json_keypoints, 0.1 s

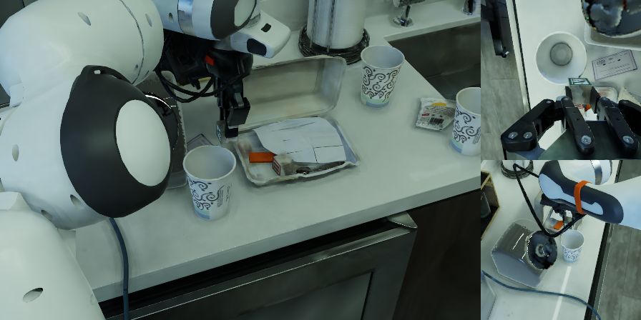R 621 -274 163, -2 3 -100, 100 0 -2, 29. Camera -193 -38 859, 70 -22 -68, -30 -95 0
{"arm": {"points": [623.5, -278.0, 282.9, 596.6, -274.5, 163.5, 645.8, -274.5, 162.5]}}

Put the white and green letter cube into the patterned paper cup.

{"arm": {"points": [604.7, -257.6, 282.6, 594.1, -257.1, 162.7, 614.2, -257.6, 162.6]}}
